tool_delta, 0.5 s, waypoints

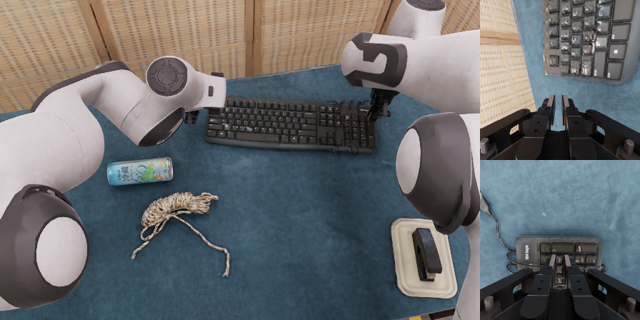R 334 801 622, 0 100 0, -8 0 -100, 10. L -110 791 654, 4 84 53, -7 54 -84, 10. Camera 879, 0 86 52, 100 0 0

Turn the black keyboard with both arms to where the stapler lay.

R542498549501500500500 L500529548502501500500
